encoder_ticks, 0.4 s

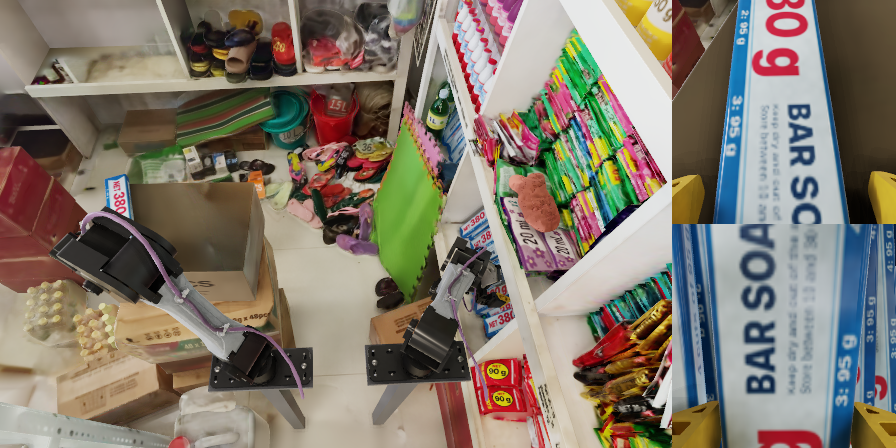R joints -34 207 110 83 66 11, 270 -521 -284, -18 -98 -10, -98 18 2, 61. L joints 61 118 57 12 33 30, 302 512 9, 74 22 -63, 30 -96 2, 80. Camera -195 9 870, 53 -1 -85, -4 -100 -1
1664,4399,3302,2993,2802,2176,61,2737,3385,2695,2183,2422,2389,80

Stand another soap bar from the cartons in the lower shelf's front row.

1659,4403,3307,2989,2779,2169,20,2736,3386,2698,2184,2413,2389,79
